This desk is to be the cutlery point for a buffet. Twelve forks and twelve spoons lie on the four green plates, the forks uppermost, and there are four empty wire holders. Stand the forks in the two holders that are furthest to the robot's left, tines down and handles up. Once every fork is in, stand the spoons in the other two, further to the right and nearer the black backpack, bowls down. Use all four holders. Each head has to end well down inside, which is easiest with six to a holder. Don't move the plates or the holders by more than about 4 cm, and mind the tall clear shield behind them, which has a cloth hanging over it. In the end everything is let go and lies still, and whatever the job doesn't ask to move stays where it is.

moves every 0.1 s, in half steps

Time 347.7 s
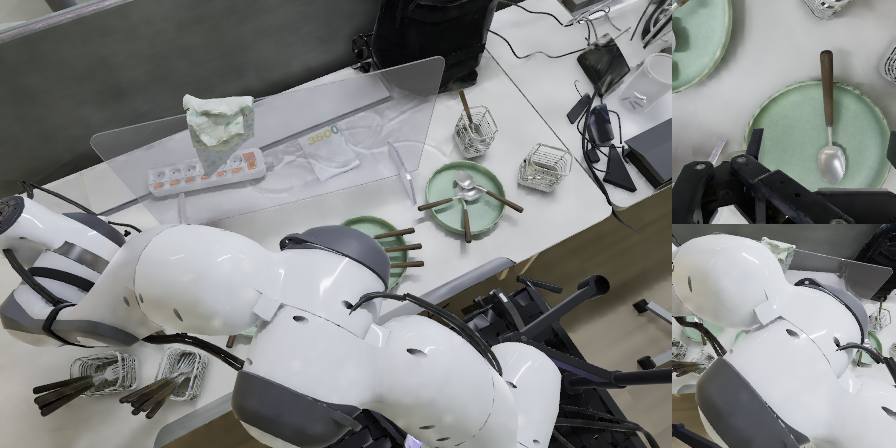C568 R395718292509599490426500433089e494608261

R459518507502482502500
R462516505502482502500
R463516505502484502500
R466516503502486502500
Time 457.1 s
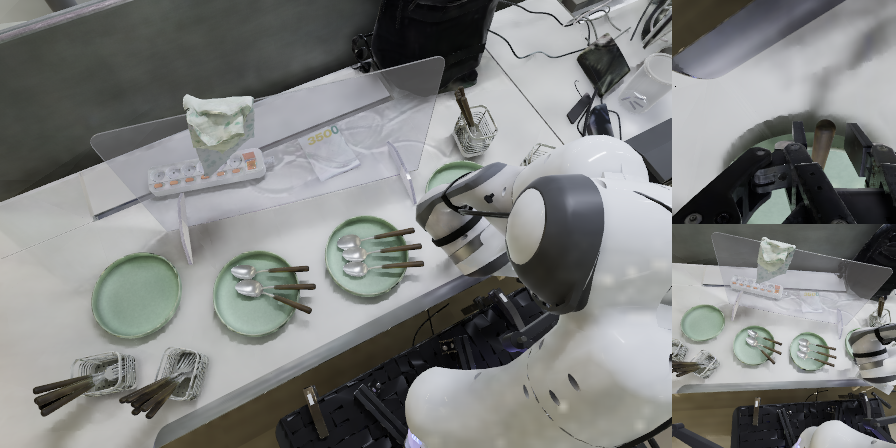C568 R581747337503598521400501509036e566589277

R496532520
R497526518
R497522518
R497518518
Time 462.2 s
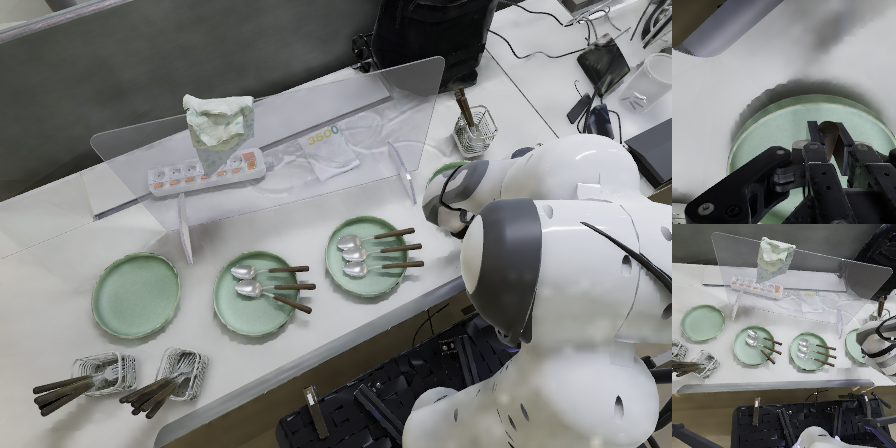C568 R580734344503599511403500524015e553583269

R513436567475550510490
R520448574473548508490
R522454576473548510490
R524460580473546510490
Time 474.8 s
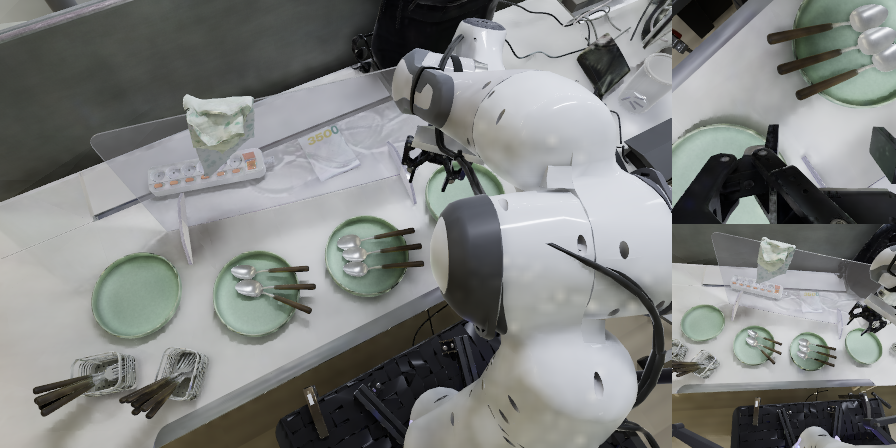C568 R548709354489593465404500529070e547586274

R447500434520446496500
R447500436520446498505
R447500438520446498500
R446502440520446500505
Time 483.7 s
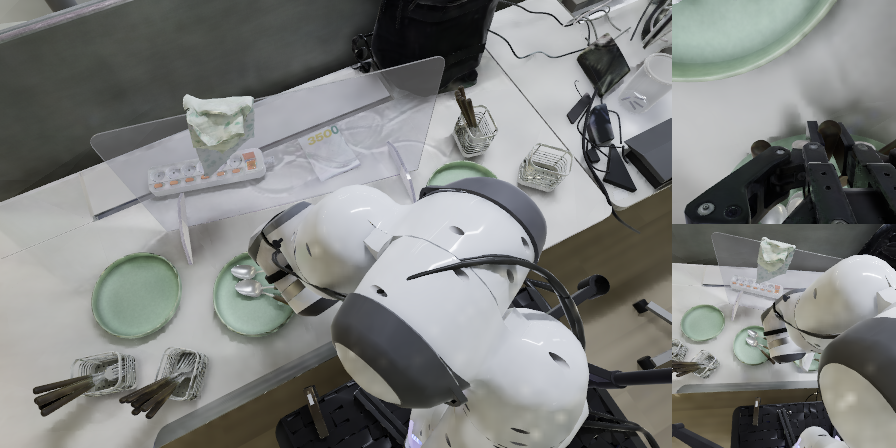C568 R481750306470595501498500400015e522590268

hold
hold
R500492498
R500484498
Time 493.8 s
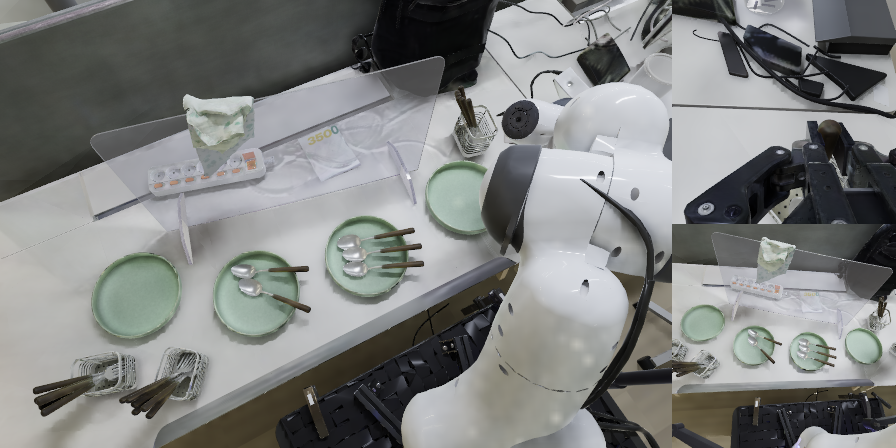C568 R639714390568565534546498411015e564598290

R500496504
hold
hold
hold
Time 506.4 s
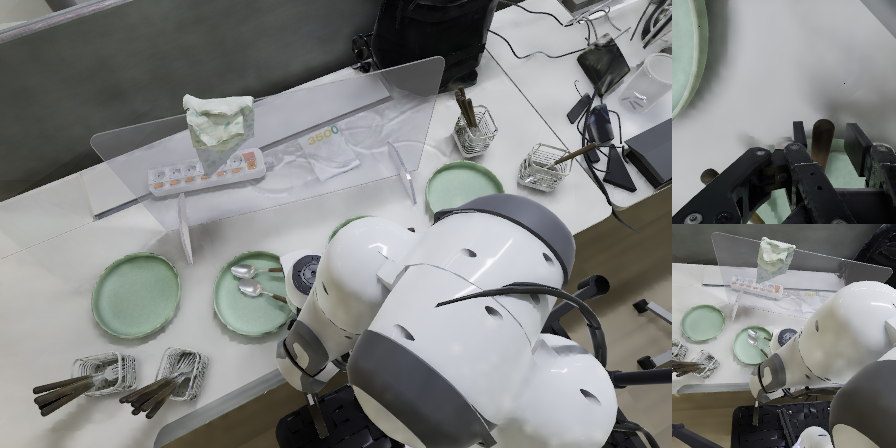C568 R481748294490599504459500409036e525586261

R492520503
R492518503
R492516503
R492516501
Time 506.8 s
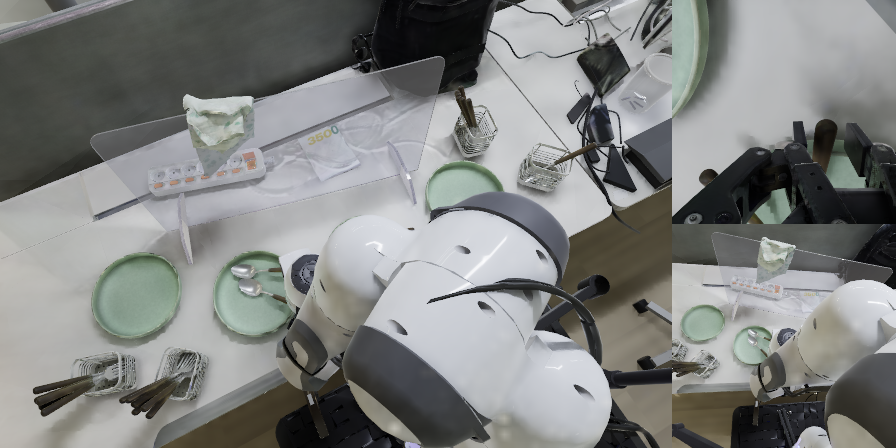C568 R481749294490599504460500408036e524586262

R494512500
R496508500
R498502498
hold
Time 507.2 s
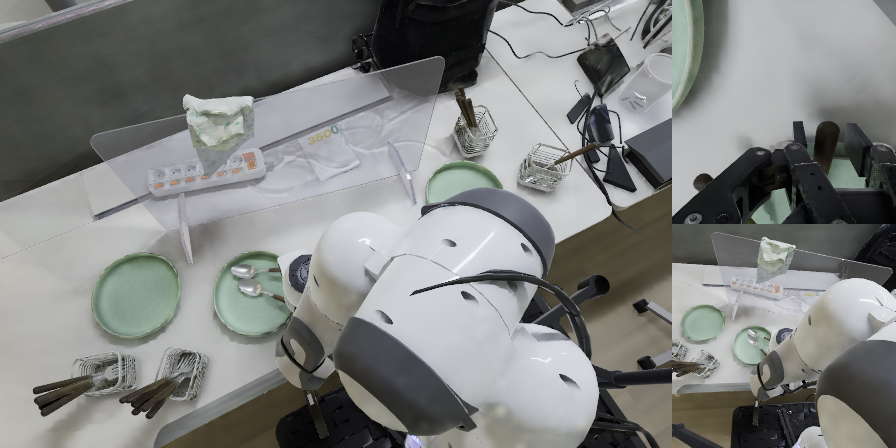C568 R480751294490599504461500408036e522588264

R500496498
R500494500
R500496500
R500496500
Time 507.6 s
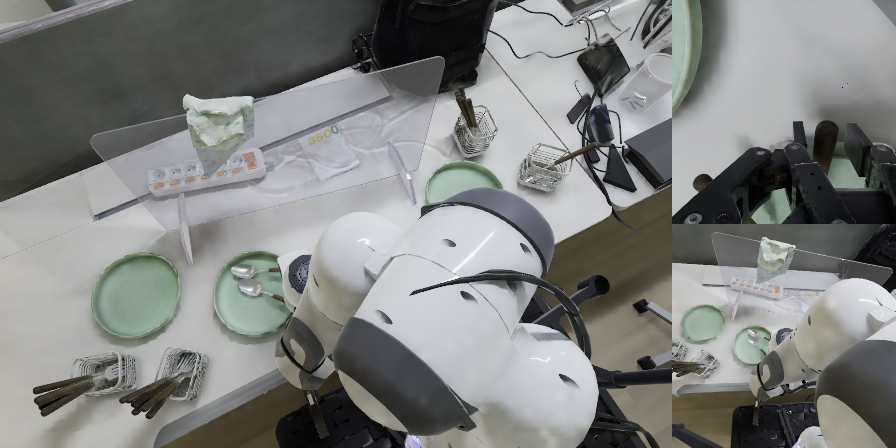C568 R480751294490599504460500408036e522588264

R502496500
R502496500
R502496500
R502496500
R502496500
R502496500
R502496500
R502496498
R502496498
R502498498
R504500496
R504500496
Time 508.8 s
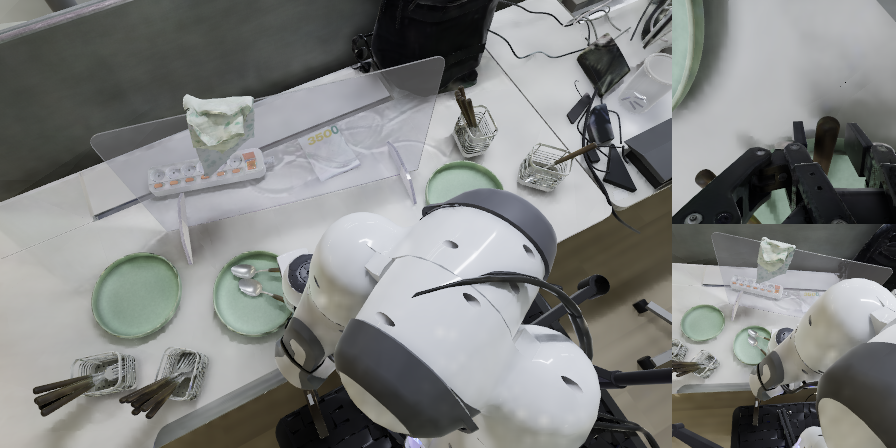C568 R479750294490599504460500408036e523588264

R504500496
hold
hold
hold
hold
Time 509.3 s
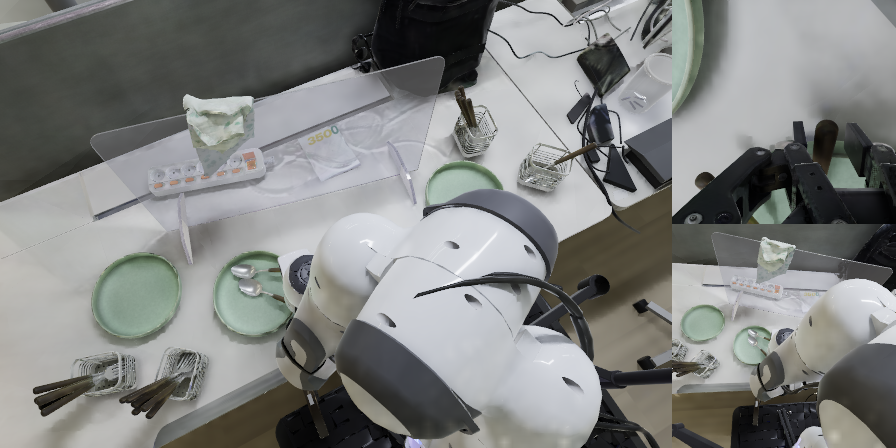C568 R480750294490599504460500408036e523587263

R500500500500498500464
R500500500500498500464
R500500500500498500468
R500500500500500500478
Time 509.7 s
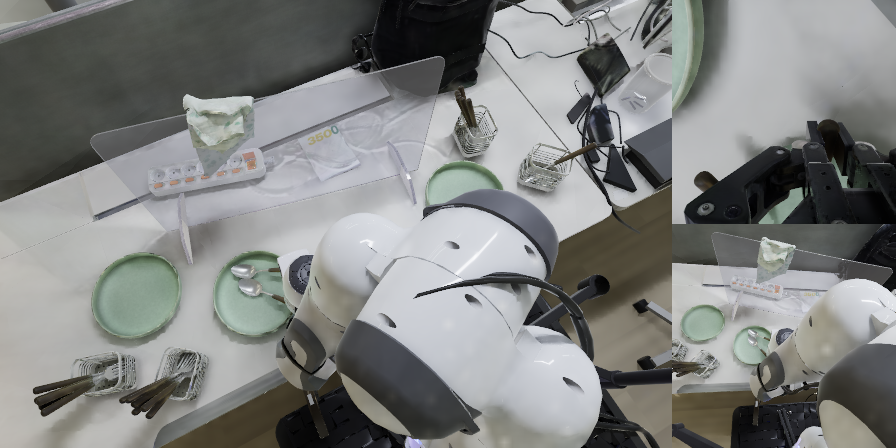C568 R480750294490599504460500408015e523587263

R500500500500500500485
R500500500500500500485
R500500500500500500485
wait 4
R500492500
R500484500
R502468500
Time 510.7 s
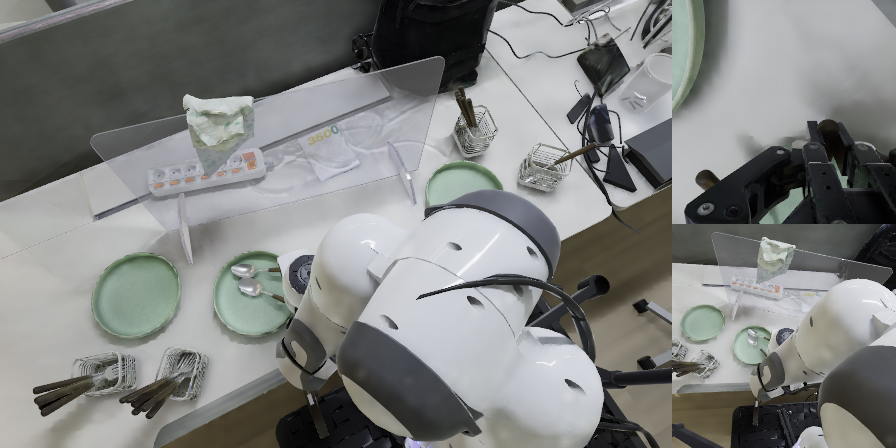C568 R480750294490599504460500408015e523587263

R504456500
R514438505500498498490
R523428512500496498490
R554418528498490494490
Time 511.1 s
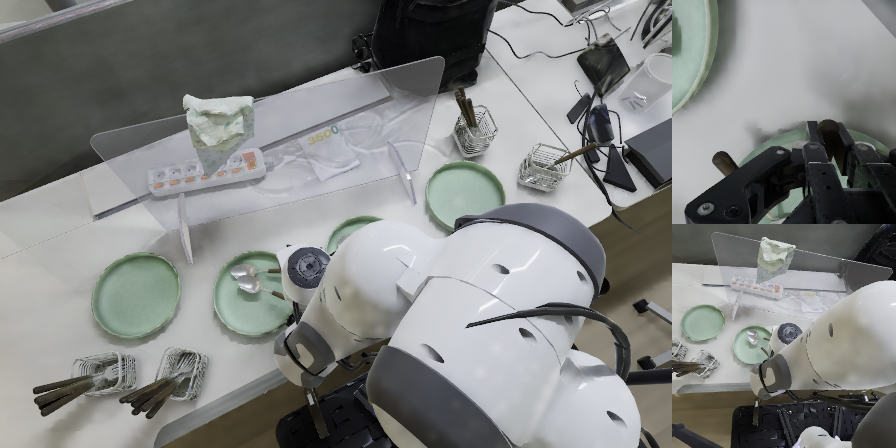C568 R480744295491600503461500408015e529583258

R583414544499486492490
R596426551499484490490
R597438549499484492490
R587452543499484492490
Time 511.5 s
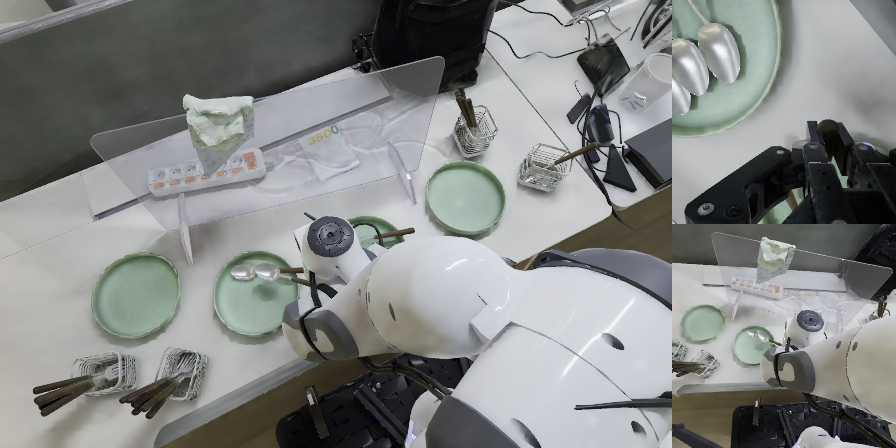C568 R494732302496600502467500406015e540577246

R583462542497482492490
R581466544497482490490
R583470548497482490490
R580470552497482490490
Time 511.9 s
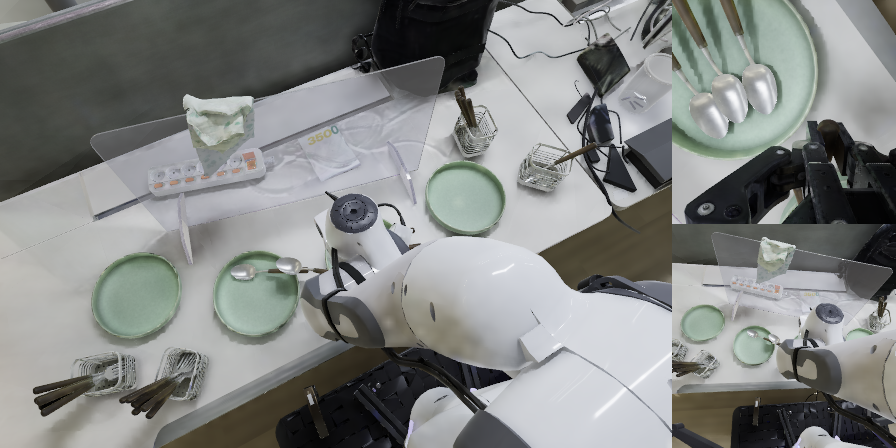C568 R506728307501600500473500404015e544576242

R578468554497482490490
R576466558497482490490
R576466560497482488490
R576466562497482488490
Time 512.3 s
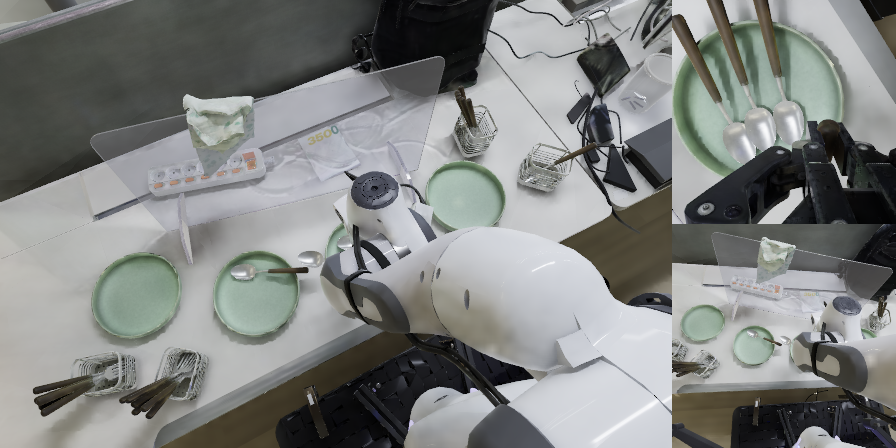C568 R518724313507600499480500402015e547576239

R576466562497482488490
R576466562497482486490
R576466562497482486490
R576466562497482486490
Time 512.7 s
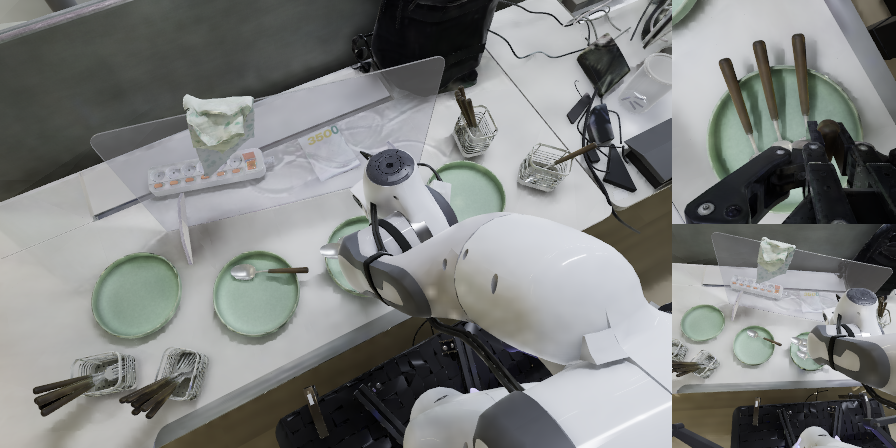C568 R532719321516599498488500401015e549576239

R575466564499482486490
R577464564499482484490
R577464564497482484490
R577464564497484484490
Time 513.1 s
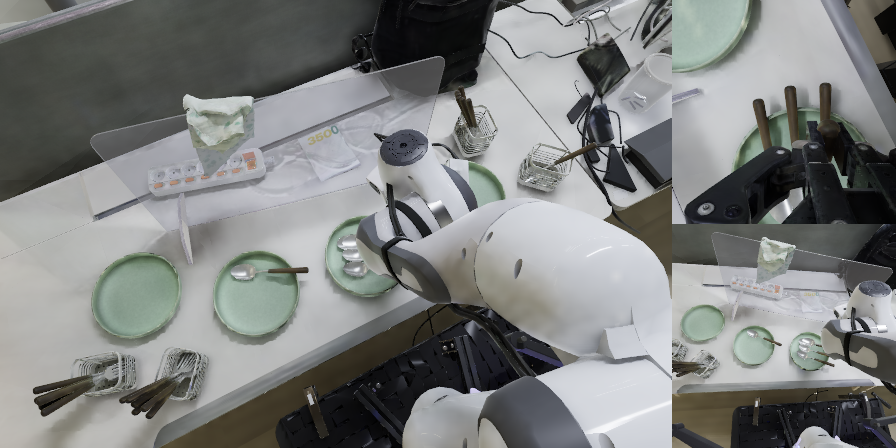C568 R544714328524597500495501400015e550575239

R577466564497484484490
R577468566497484484490
R577470566497482484490
R577472568497482484490
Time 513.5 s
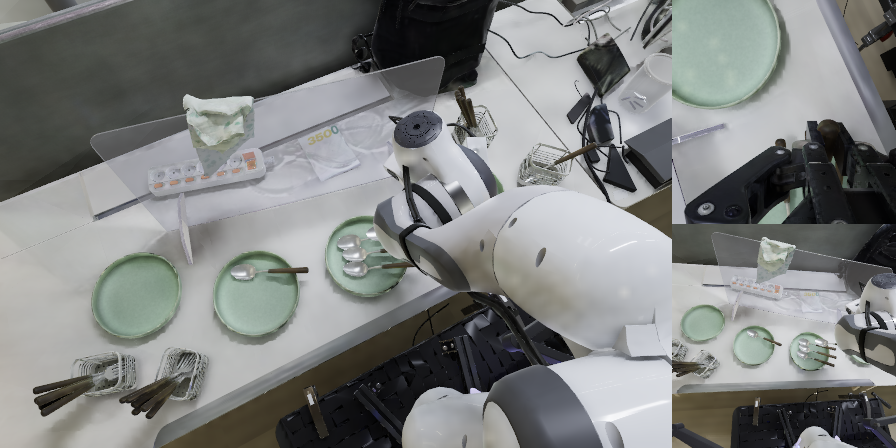C568 R556708335533594502502502400015e551575240

R575474568497482484490
R577478570497484484490
R577480570497484484490
R577480570497484482490
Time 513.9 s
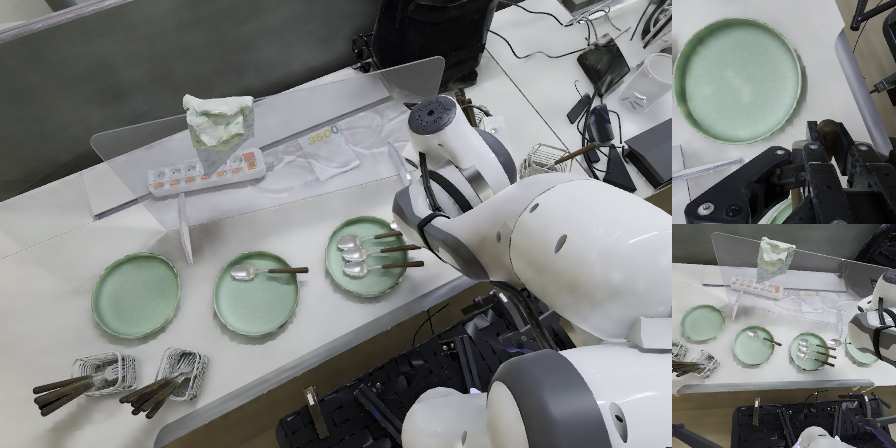C568 R568702342541591506509502400015e552576241

R579480572497484482490
R579480572497484482490
R579482574497484482490
R579482574497484482490
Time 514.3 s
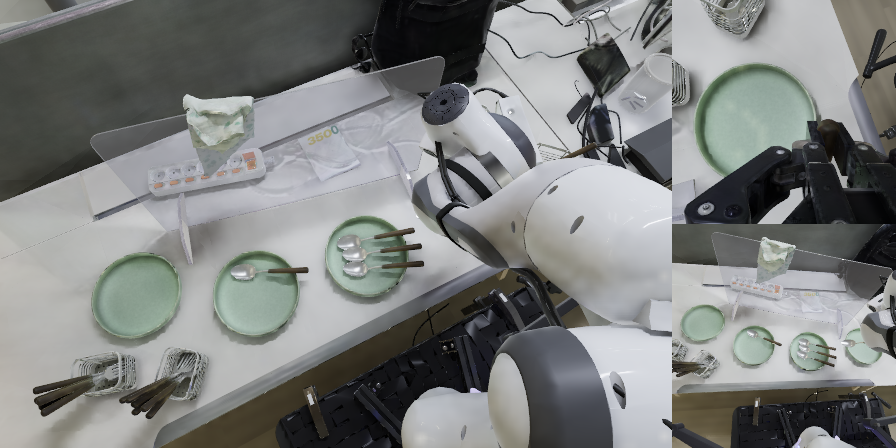C568 R580697349549587510515502401015e553576244

R581484574497484482490
R578486576499484482490
R580488576499484482490
R578490578499482482490
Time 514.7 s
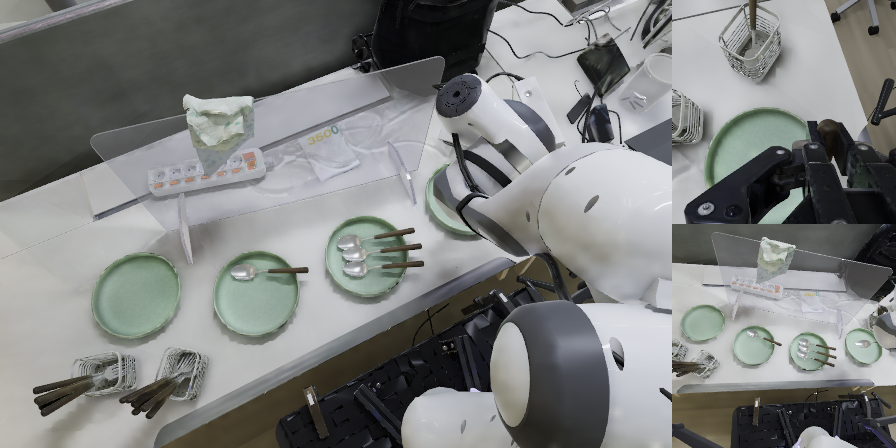C568 R593692356558581513521501402015e554576247

R578492580501482484490
R578496584503482484490
R578498586503482482490
R578500586503482482490
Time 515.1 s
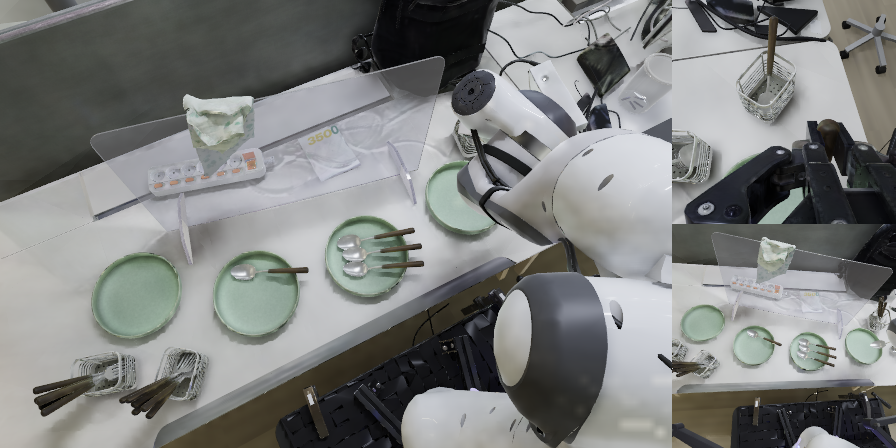C568 R603689363564575518527501404015e556577251

R578504586505482482490
R578506588507484483490
R578510586507486483490
R578514588509486483490
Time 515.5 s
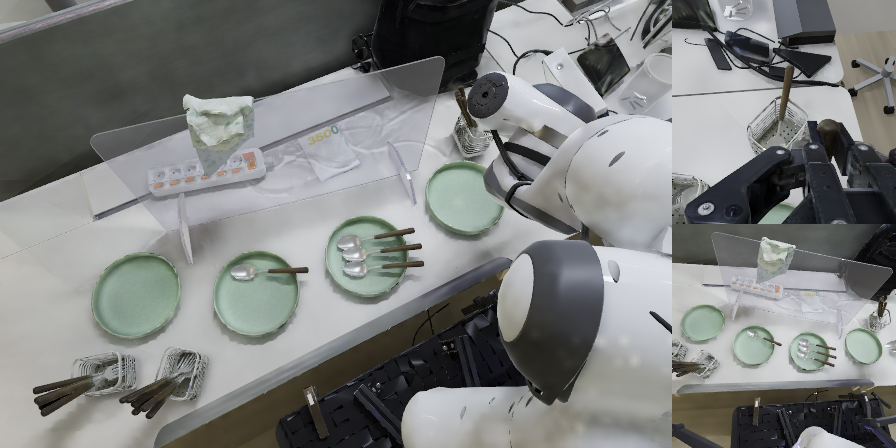C568 R616685371570567525535499406015e558579257

R578516588509486483490
R578520588509486485490
R576524586509486487490
R570528582509488489490
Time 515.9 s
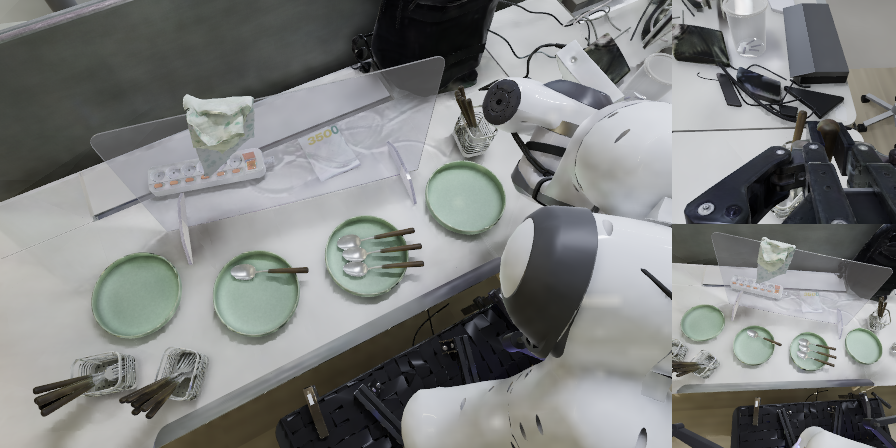C568 R629683380576556533540499409015e560582264

R560530577507490490490
R549532568505490492490
R538530561504490496490
R530532554504492498490
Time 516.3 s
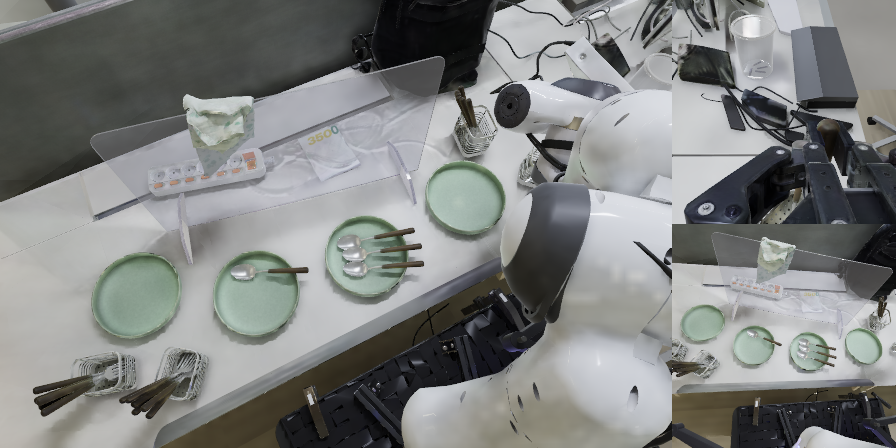C568 R637684385578551537543499410015e562584270

R524532548504494500490
R521532544502494500490
R517532541502494502490
R513532539502494502490
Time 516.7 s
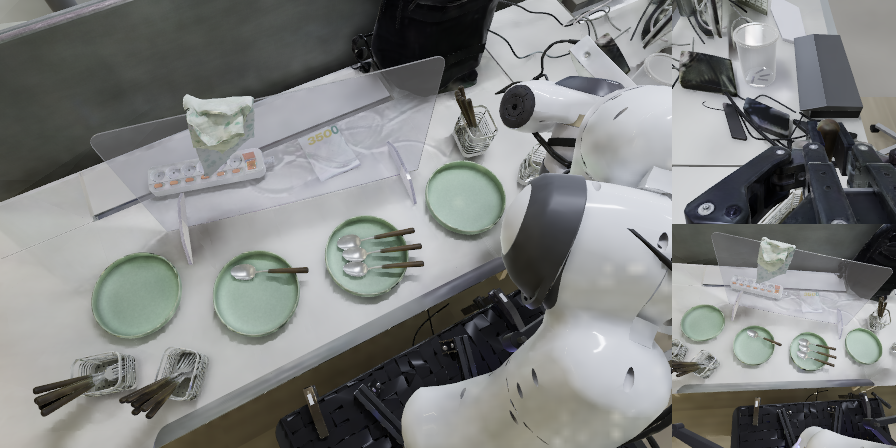C568 R641684388578549538544499410015e563586273

R513532537502496504490
R513532535
R512532533502496504490
R508532531500496504490
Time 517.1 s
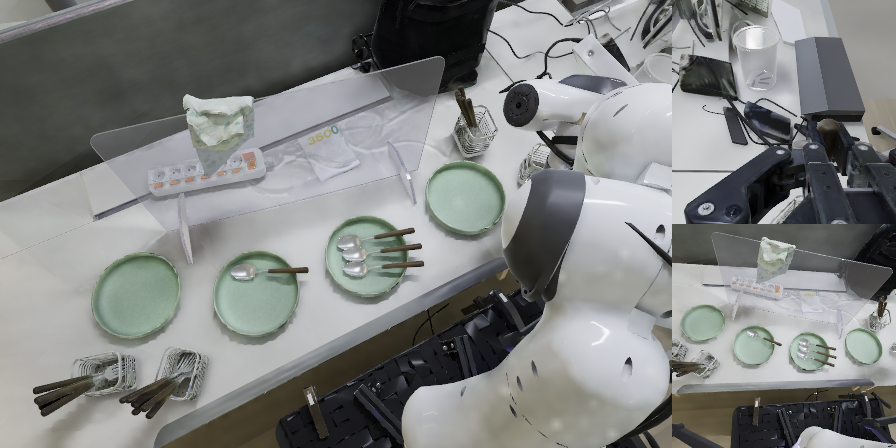C568 R642684389579549538544499410015e564587275

R502532528500494504490
R500532528500494504490
R498530526500494504490
R498530524500496504490
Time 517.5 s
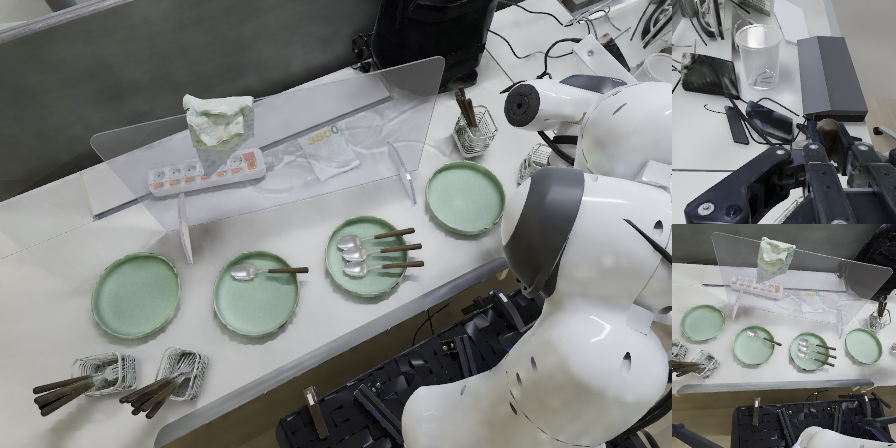C568 R643686390578549539545499411015e564588276

R500526522
R501518516
R501510510
hold
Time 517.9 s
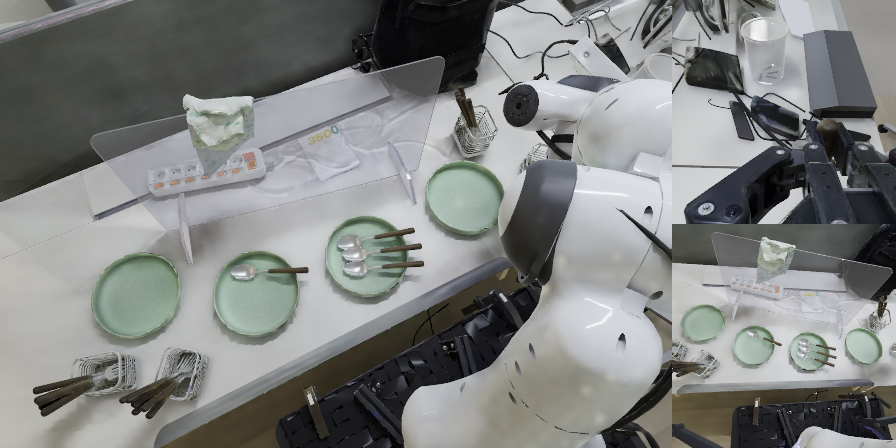C568 R643689393577550539546499411015e565590279

R500496498
R498494496
R498494496
R496496494
R496496494
R496496494
R496496494
R496496494
R496496494
R496498494
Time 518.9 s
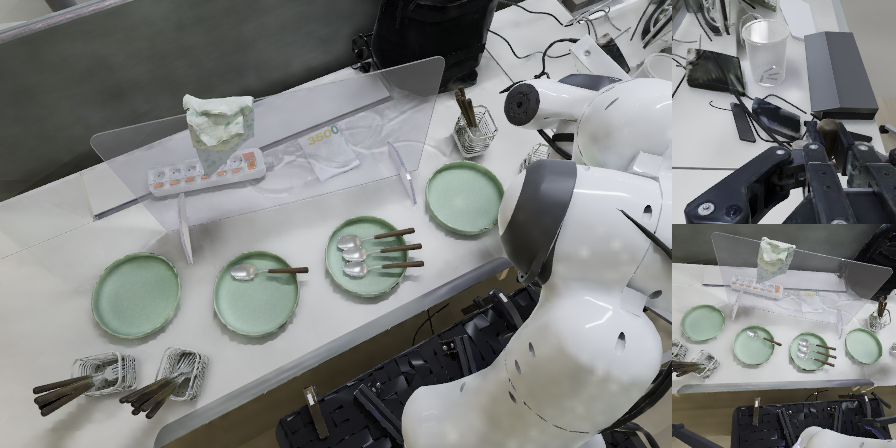C568 R643688393577550540546500411015e565590279

R496500494
R496500494
R498502496
R498500498
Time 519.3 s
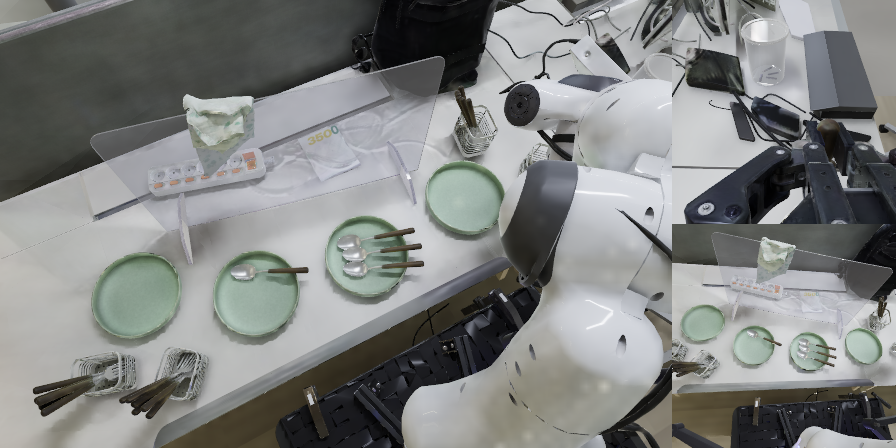C568 R643688393577550540546500411015e565590279

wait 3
R498516500
R496532500
R492554499
R490570501
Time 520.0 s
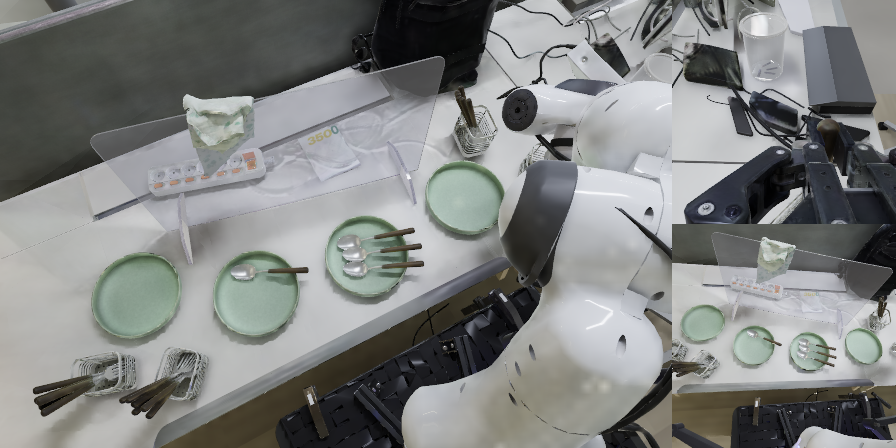C568 R642692391577551539546500411015e565590279

R490580505
R493578508
R497566510
R499554510
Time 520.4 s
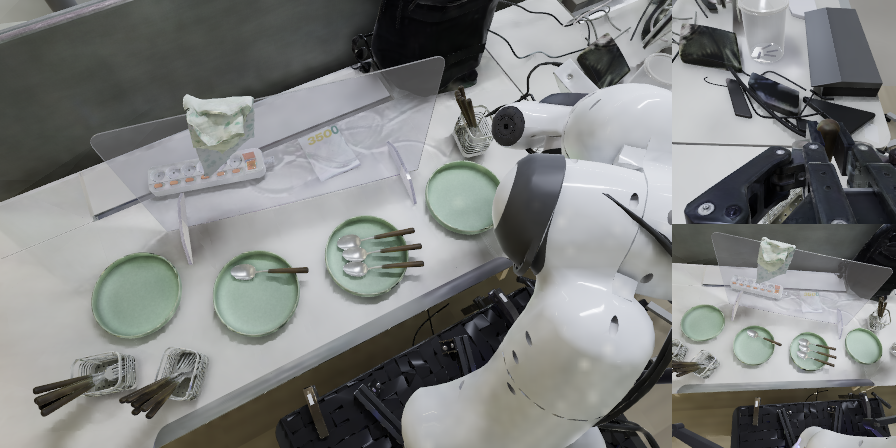C568 R640701390576552539546500411015e565592283

R501542512
R503534514
R505530514
R505526514
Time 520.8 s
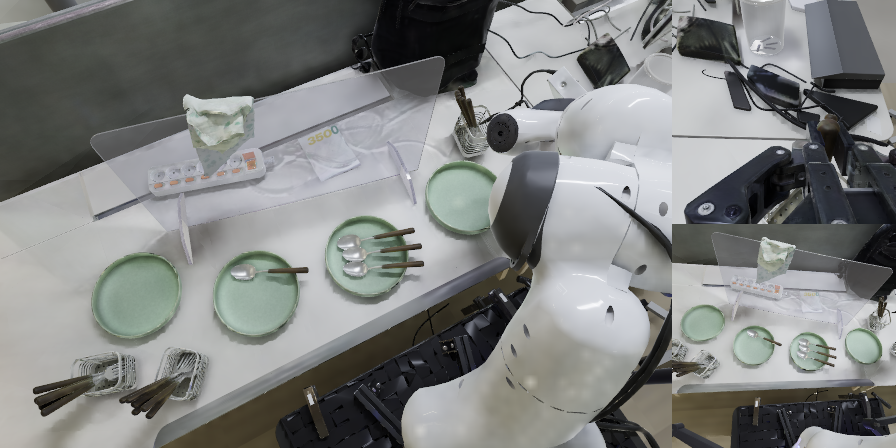C568 R639706389576552539546500411015e565594285

R505526514
R505528514
R505528514
R507524515
